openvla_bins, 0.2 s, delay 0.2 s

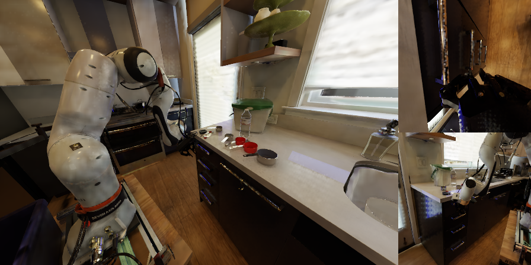R -48 175 891, 57 70 44, -70 69 -20, 28. Camera 379, -7 -91 -41

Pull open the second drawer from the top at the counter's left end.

144 148 140 128 128 128 81
